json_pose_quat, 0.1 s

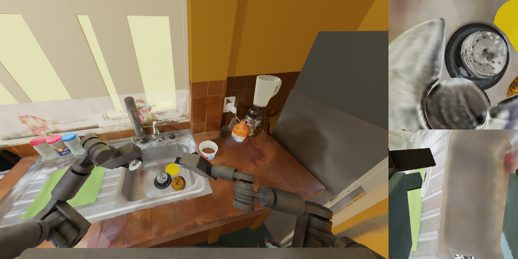R 448 61 342, 52 76 -38, 19 -54 -82, 32. L 522 321 255, 43 -12 -90, 33 -91 27, 67. Base. Camera 71 1 809, 80 0 -60, 0 -100 0
{"right": {"position": [0.448, 0.061, 0.342], "rotation": [0.476, -0.831, 0.049, -0.284], "gripper": 0.032}, "left": {"position": [0.522, 0.321, 0.255], "rotation": [0.102, 0.954, 0.192, 0.204], "gripper": 0.067}, "base": [0.000, 0.000, 0.000]}

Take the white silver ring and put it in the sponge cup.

{"right": {"position": [0.447, 0.085, 0.345], "rotation": [0.467, -0.839, 0.022, -0.280]}, "left": {"position": [0.515, 0.286, 0.270], "rotation": [0.125, 0.930, 0.285, 0.195], "gripper": 0.052}, "base": [0.000, 0.000, 0.001]}
